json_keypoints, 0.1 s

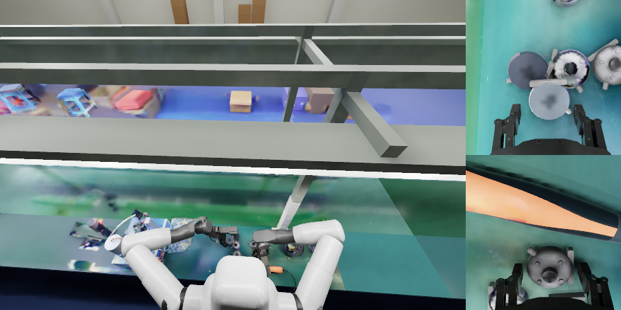R 257 -125 15, -3 -5 -100, -23 97 -4, 65. L 333 78 46, 9 -46 -89, -100 -3 -9, 62. Camera -44 9 1203, 69 4 -72, 5 -100 -1
{"right": {"points": [260.4, -118.9, 135.1, 267.1, -165.7, 17.0, 247.6, -83.4, 13.6]}, "left": {"points": [322.3, 132.4, 152.1, 292.3, 76.4, 42.2, 374.4, 79.2, 49.4]}}

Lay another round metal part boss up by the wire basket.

{"right": {"points": [260.4, -119.0, 135.0, 267.2, -166.0, 16.9, 247.5, -83.1, 13.5]}, "left": {"points": [322.4, 130.2, 145.3, 292.1, 74.2, 35.5, 374.4, 77.0, 42.5]}}
